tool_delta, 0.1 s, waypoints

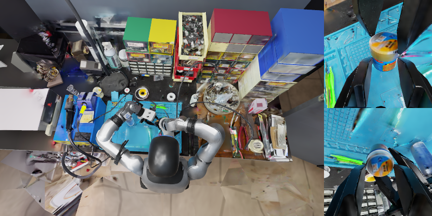R -15 891 260, -33 89 32, -89 -18 -42, 33. L -35 917 273, 69 67 -27, -45 10 -89, 29. Camera 1007, 0 93 36, 100 0 0

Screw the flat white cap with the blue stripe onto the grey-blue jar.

R499500500498500555494 L501500500499500501485
